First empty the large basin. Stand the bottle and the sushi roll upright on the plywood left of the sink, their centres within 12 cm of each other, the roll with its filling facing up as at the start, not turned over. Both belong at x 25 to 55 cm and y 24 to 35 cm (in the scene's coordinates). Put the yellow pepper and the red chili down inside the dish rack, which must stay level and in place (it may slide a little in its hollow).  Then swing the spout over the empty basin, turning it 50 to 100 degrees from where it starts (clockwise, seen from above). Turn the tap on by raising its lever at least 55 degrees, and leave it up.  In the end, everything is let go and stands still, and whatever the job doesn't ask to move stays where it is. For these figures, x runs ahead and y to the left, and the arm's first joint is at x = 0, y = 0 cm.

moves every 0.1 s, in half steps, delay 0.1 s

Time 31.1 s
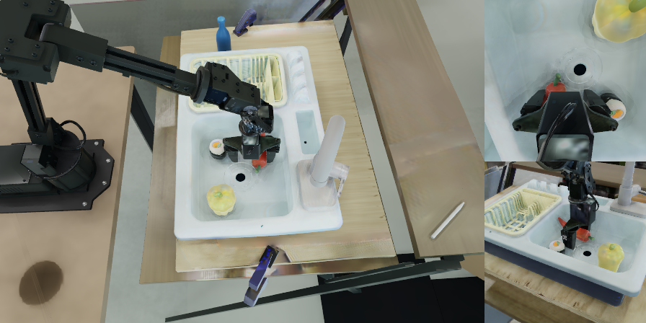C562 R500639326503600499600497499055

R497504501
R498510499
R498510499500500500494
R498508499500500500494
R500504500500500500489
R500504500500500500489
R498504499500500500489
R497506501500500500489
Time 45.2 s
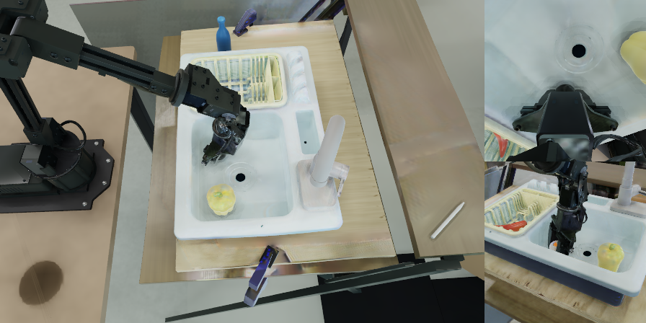C562 R484636329480597514553499585030

R499434497
R496446500
R498456499
R499474497
R501486498
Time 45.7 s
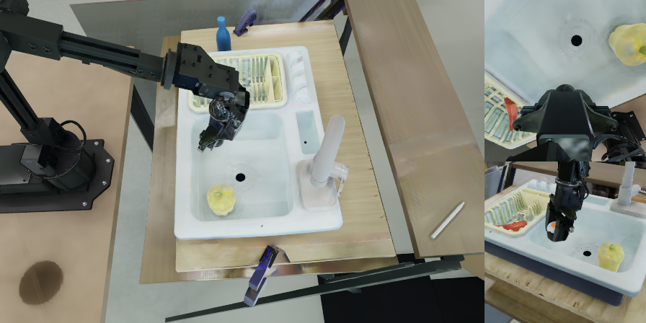C562 R484625329480597514552498586031

R501492498
R501492498
R499496497
hold
hold
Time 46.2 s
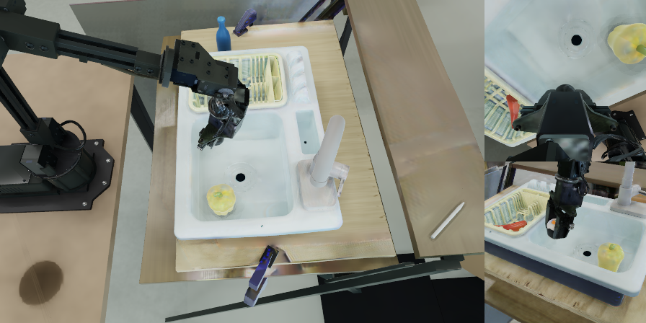C562 R484624329481597514552497585031

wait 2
R500484507
R503470514
R507464538
R509466556501496498500
R507476556500492500500
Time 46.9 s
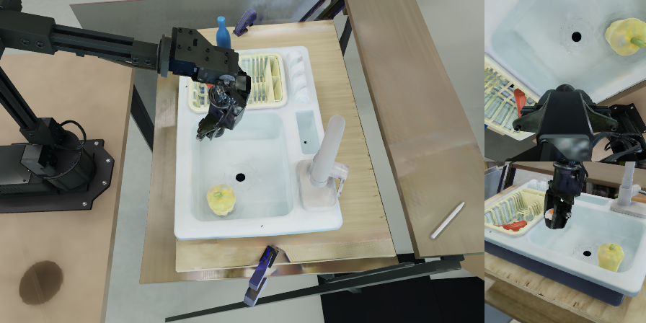C562 R485618332481597514555499584031

R508486565501494498500
R510494573
R510494580502492501500
R506500561502492504500
R506504561502494504500
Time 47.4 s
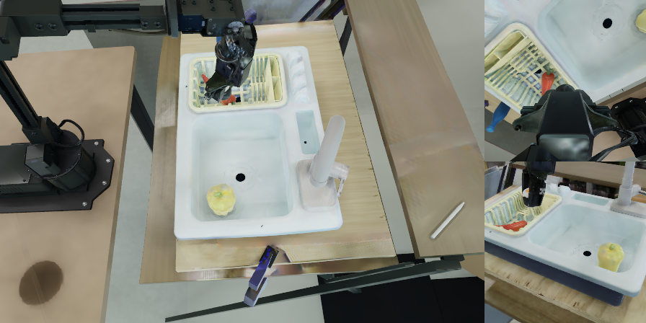C562 R488613347483598513552497585031

R510504570
R510506580502494501500
R503508562501492503500
R505508563501492503500
R508508572
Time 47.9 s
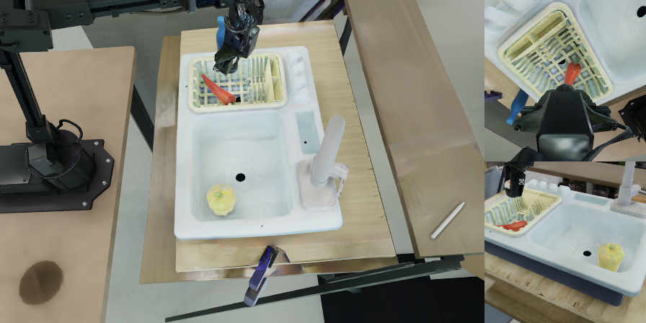C562 R491613361483598513550497587031

R511508583502494501500
R505510563501494503500
R506514561501494503500
R511516569501494503500
R511518579502494504500
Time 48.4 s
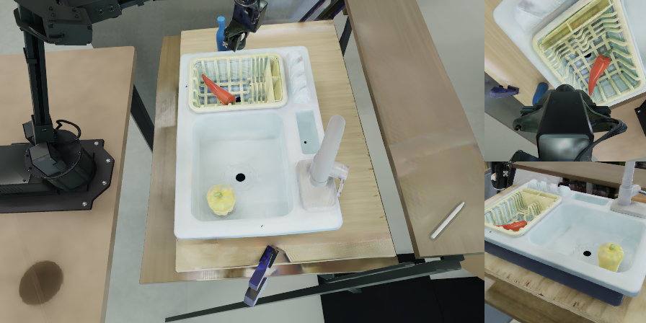C562 R495613376484598513549497587031

R502518556501494506500
R504532550500494504500
R509538560
R509540560501496503500
R503558552500492504500
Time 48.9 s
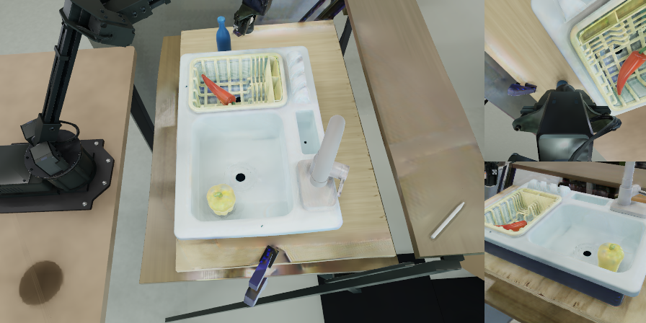C562 R498616389483598513547496588031

R502570544500494504500
R503562535
R499564523
R499564516502496501500
R500558512
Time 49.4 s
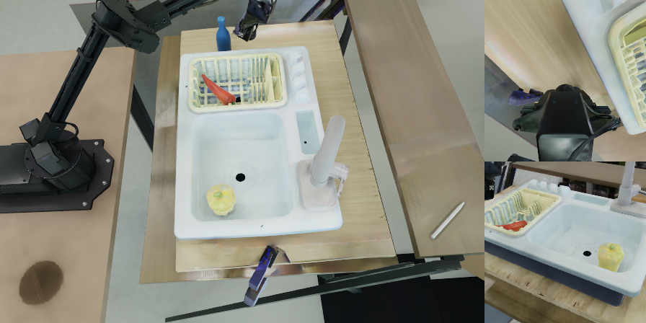C562 R500628397482598512545497589031

R496542507
R494536506
R496538507
R496536507
R494528506
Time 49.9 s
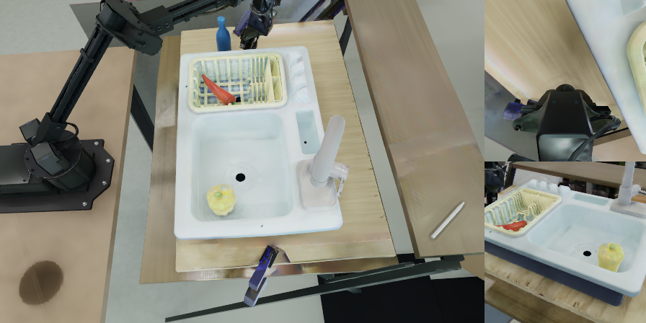C562 R500637397482598512545497589031

R495524504
R495526504
R497526505
R495524504
R495522504
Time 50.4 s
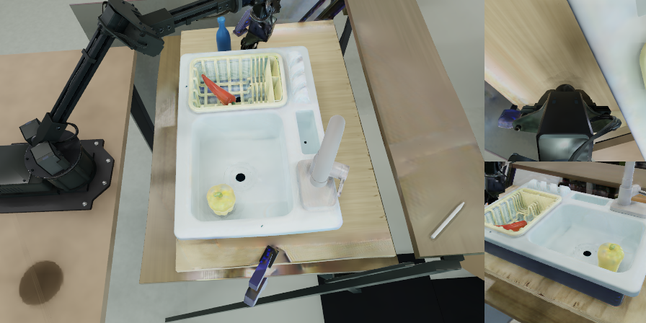C562 R500640397481598512545498589031

R495520504
R497520505
R497516505
R495514504
R495510504
